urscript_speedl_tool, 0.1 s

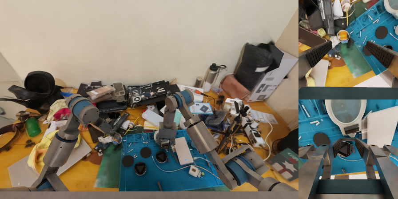R 83 707 370, 0 100 0, 100 0 -5, 42. L -207 646 404, 14 97 22, 87 -1 -50, 93. Base. Camera 766, 0 67 74, 100 1 0

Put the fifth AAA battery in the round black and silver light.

speedl(in_tool([-0.036, -0.021, -0.014, 0.01, 0.04, 0.40]), a=5) # right
rq_move(149) # right
speedl(in_tool([0.000, 0.000, 0.000, 0.00, 0.00, 0.00]), a=5) # left
rq_move(1) # left
set_base([0.000, 0.000, 0.00])
